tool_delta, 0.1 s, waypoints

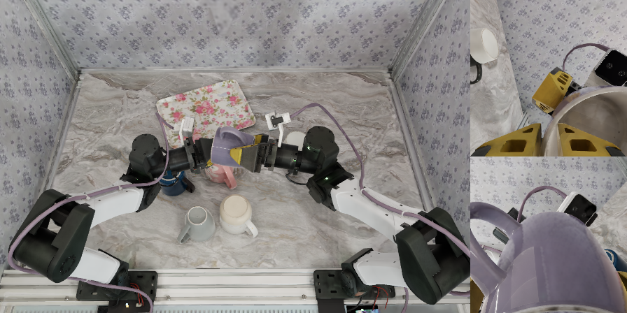R 6 689 417, -98 1 22, 16 71 68, 93. L -32 732 439, 96 0 28, 6 -98 -18, 9. Camera 958, 0 87 50, 100 0 0

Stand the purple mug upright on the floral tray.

R478535461491493499501 L520486496509505499491
